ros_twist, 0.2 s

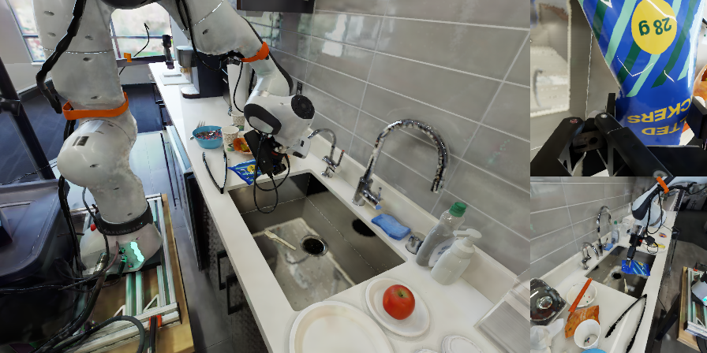R 457 120 319, 0 57 -82, -15 81 57, 64. Camera 120 -614 810, 34 75 -56, 92 -38 5

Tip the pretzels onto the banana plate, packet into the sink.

twist: {linear: {x: -0.015, y: -0.143, z: -0.008}, angular: {x: -0.19, y: 0.03, z: -0.15}}
gripper: {position: 0.064}
